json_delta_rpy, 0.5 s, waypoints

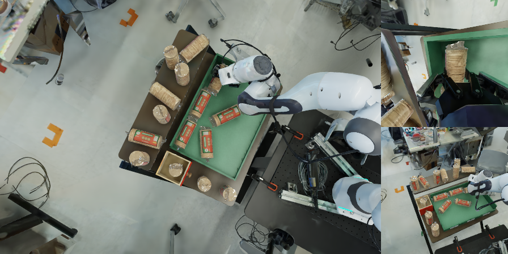R 738 -151 41, 37 5 -93, -93 -5 -37, 54. Camera 655 237 1225, 6 -11 -99, -85 -52 0

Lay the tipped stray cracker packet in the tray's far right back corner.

{"arm": {"position": {"x": 15.4, "y": -3.2, "z": -2.4}, "rotation": {"roll": -1.7, "pitch": -0.1, "yaw": 1.2}, "grip": 0.17}}
